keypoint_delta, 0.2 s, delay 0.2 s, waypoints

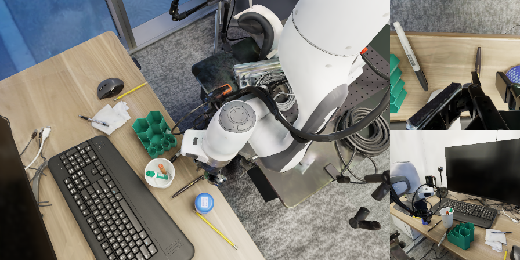R 23 783 166, -17 98 -11, 57 1 -82, 28. Camera 863, 0 93 36, 100 0 0

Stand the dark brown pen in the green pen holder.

R493562498502500495496498502
